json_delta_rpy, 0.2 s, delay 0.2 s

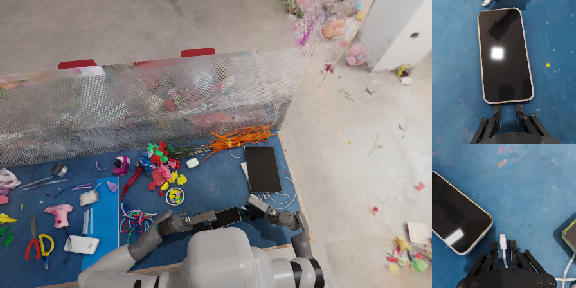R 288 -138 19, 41 57 -71, 81 -58 0, 17. L 241 56 15, 10 -54 -83, -98 -18 0, 23. Camera 45 7 1249, 44 -3 -90, -10 -99 -2

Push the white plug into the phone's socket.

{"right": {"position": {"x": 0.2, "y": 0.0, "z": -0.6}, "rotation": {"roll": 0.3, "pitch": -0.1, "yaw": 0.0}, "grip": 0.00}}
